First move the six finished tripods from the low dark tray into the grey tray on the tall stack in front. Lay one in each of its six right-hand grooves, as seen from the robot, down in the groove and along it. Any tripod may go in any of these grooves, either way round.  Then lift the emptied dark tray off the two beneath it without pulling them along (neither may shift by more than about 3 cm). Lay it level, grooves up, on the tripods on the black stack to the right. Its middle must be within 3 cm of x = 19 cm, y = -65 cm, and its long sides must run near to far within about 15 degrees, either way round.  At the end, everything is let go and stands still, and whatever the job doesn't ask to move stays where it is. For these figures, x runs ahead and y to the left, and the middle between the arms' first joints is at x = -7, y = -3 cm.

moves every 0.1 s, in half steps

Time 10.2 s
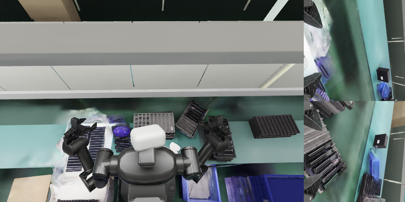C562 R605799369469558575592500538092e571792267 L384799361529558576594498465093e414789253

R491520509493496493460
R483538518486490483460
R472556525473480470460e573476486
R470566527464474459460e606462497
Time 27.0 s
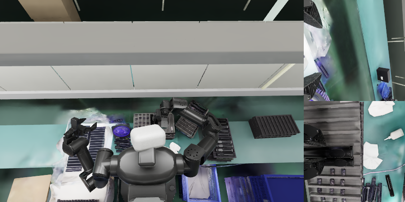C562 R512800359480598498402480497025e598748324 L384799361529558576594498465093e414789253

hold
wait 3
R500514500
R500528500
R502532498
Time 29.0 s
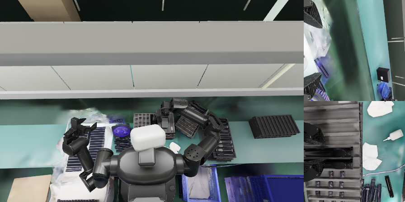C562 R514800359480598497402480499030e601744322 L384799361529558576594498465093e414789253

R575458536502532500506e557452467
R592484540502552500506
R597500534500560500505
R591500532500562500500
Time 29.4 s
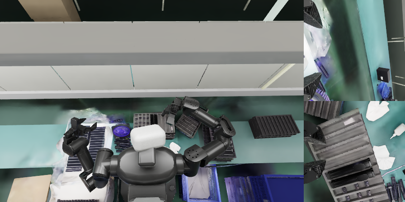C562 R532796367480598505409479535035e613737313 L384799361529558576594498465093e414789253

R589500530500562500500
R587498531500562500500
R587498531500562500491
R585500529500562500491
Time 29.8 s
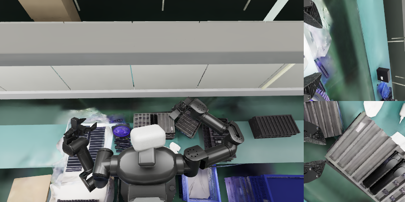C562 R551796374484598514435479573031e620732303 L384799361529558576594498465093e414789253

R587500529500562500493
R585500529500560500500
R585498531500560500500
R585500531500562500500
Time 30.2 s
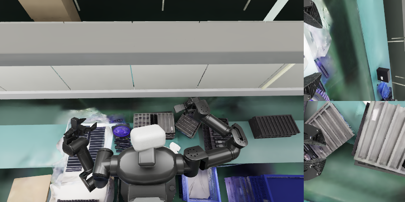C562 R567796380491598518468480593027e623730299 L384799361529558576594498465093e414789253

R585506533500562500500e498516498
R585512533500562502500e493524507
R579526531500562502500
R577534531500562500500
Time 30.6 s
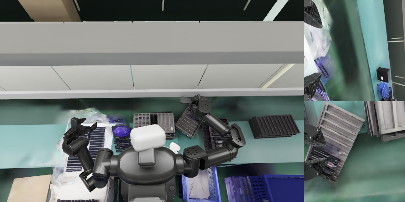C562 R585799386500598521514479597027e621734300 L384799361529558576594498465093e414789253

R569548528498562502500
R565560528498562502500
R559588527498544500500
R552610526500528500500
